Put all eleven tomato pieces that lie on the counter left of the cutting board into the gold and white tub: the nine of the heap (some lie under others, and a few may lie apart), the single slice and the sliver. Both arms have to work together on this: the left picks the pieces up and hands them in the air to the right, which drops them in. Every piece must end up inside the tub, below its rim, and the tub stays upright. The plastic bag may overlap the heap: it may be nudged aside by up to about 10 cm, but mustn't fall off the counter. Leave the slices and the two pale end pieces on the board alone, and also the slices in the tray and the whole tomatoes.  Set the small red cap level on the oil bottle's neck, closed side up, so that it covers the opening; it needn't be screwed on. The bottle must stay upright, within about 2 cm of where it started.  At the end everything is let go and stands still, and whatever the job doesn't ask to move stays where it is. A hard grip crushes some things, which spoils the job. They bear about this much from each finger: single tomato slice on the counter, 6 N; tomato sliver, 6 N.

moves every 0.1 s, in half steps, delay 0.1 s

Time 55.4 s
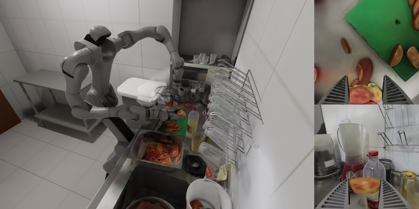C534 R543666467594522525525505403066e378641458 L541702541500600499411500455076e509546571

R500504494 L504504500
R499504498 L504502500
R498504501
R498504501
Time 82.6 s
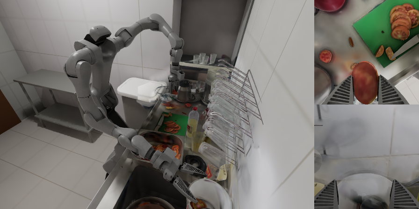C534 R546665336583522449448498414115e412642437 L535665539501600499417500445054e495525582

R474506516 L495504504
R479506512 L497502503
R483506511
R486506509
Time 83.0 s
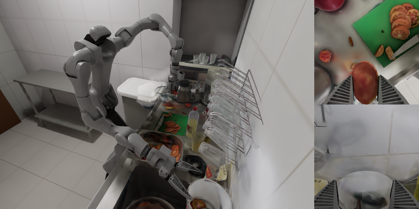C534 R542665338583522449448498414115e407643440 L535665539500600499417500444054e495525582

R488504507
R488504507
R488504509 Le501494491
R488504509 Le501494491
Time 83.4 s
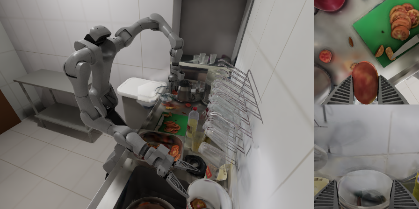C534 R540665340583522449448498415115e405644441 L534665539500600499417500444054e495525581

R491504505 L504498499
R494506502
R498506501
R499504503
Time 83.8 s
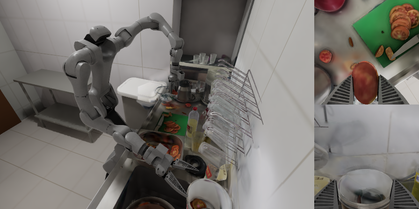C534 R538665340583523449448498415115e404644442 L535665539500600499417500444054e495524581

R499504503
R499504503
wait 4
R508500516498496501500e496500501
R527502562496486501500e488502507
R553502632493472503500e475502514
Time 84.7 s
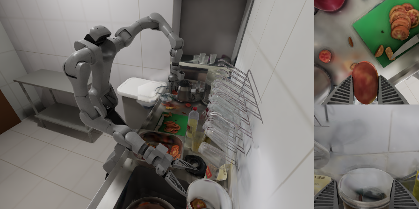C534 R540666344584523451450498413115e403644442 L534665539500600499417500444054e495524580

R566502695489458504500e460502519
R564508752489448504500e449502523
R544516802491440503500e440500527
R513518841494434502500e429496528
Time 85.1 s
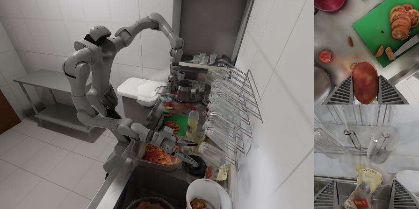C534 R552668390595524479481492402115e395644447 L534665539500600499417500444054e495524580

R476516861496432501500e423492529
R473510708498462501500e452494516
R450504709500462500500e450492514
R413492801504444499500e435486520
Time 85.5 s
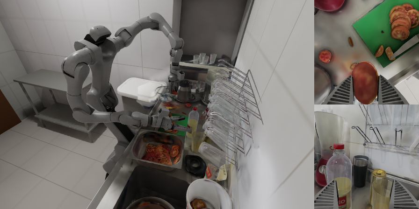C534 R548670450595525517519491402115e383643452 L534665539500600499417500444054e495524580

R432494700504462499500e454490515
R422488670504468499500e457488512
R389472729506458498500e445484514
R374464728510456498500e443480513
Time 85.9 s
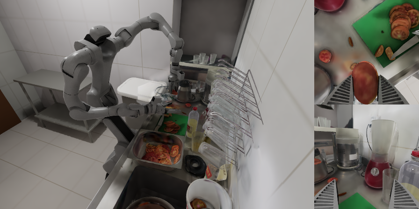C534 R531668498586523546548495413115e373641455 L534665539500600499417500444054e495524580

R397468658508468499500e459484509
R436478592504482499500e474490505
R473490536501492497500e490496502
R492498507
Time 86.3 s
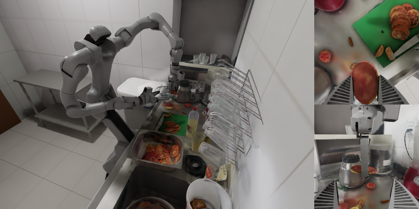C534 R513662527575520563564500423115e366638457 L534665539500600499417500444054e495524580

hold
hold
hold
R499500503e504506482
Re512512446
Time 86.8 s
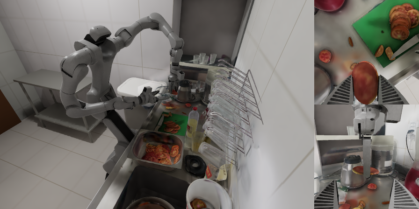C534 R512662527575519564565499424115e365638456 L534665539500600499417500444054e495524580

R502500499e515514437
R502504495e511508460
hold
hold
